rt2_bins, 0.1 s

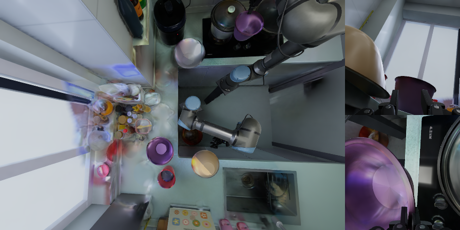R 308 -413 331, -34 28 -90, 78 -45 -43, 8. L -409 235 -12, 20 76 61, 84 -46 29, 33. Camera -84 366 1000, 11 4 -99, -52 -85 -9

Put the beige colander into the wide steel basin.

0 128 128 128 128 128 128 255 126 136 125 134 108 132 160
